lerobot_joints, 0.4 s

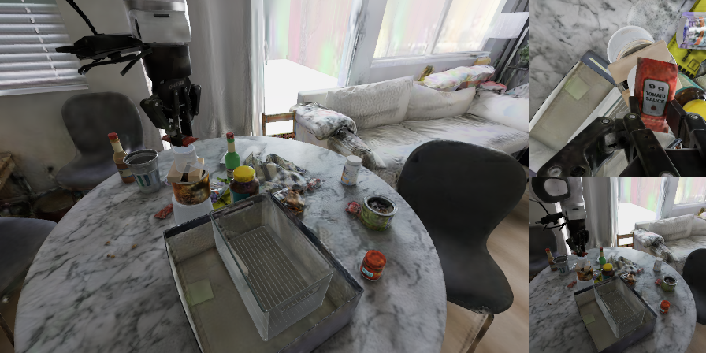R joints -45 4 38 -113 -3 117 70, 562 -78 292, -2 0 -100, 97 23 -2, 27. Camera 298 -462 504, 67 46 -58, 57 -82 1
{"j1.pos": -45.2, "j2.pos": 4.2, "j3.pos": 38.2, "j4.pos": -113.4, "j5.pos": -3.1, "j6.pos": 116.6, "j7.pos": 70.4, "grip.pos": 32}

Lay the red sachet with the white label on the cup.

{"j1.pos": -45.4, "j2.pos": 4.3, "j3.pos": 38.1, "j4.pos": -115.4, "j5.pos": -3.3, "j6.pos": 120.0, "j7.pos": 70.4, "grip.pos": 0}
